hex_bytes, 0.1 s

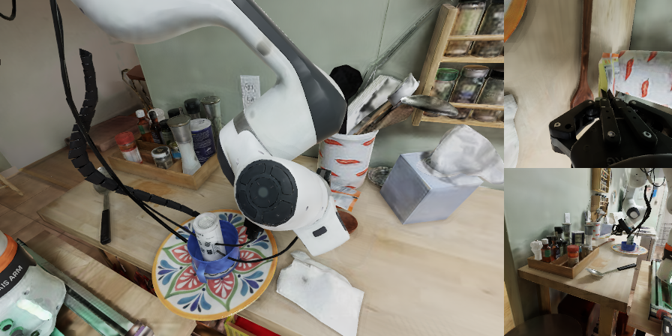R 130 398 416, 38 67 64, 33 -75 58, 4. Camera 469, -5 58 82, 100 8 0

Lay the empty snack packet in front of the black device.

8048047FF800800800FFD
